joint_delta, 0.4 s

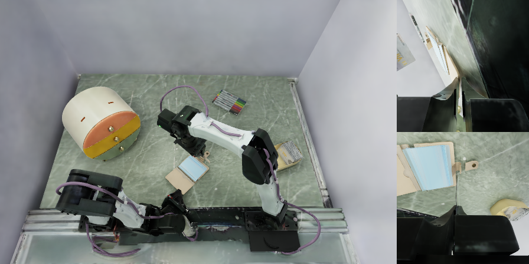R joints 55 118 105 -78 14 8, 232 -35 114, 19 -16 -97, 71 -66 25, 1. L joints -98 93 16 27 -46 53, 105 45 11, 64 -55 -54, -39 37 -84, 4. Camera -180 10 948, 52 -4 -85, -1 -100 4

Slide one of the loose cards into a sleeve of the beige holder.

R552573576478501531499 L500500500500500500496
